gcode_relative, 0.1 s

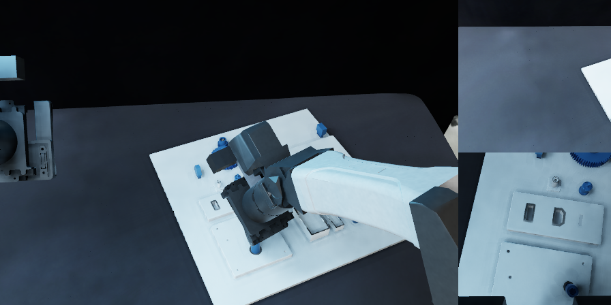R 309 -91 47, 42 21 -88, 46 -89 0, 13. L 338 243 220, 72 -3 -69, -3 -100 0, 74. Camera -119 3 709, 69 -8 -72, -10 -99 1

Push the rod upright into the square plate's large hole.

T1 G91 G1 X-0.6 Y-0.3 Z-1.9 A0.5 B-1.0 C0.0 S0.0
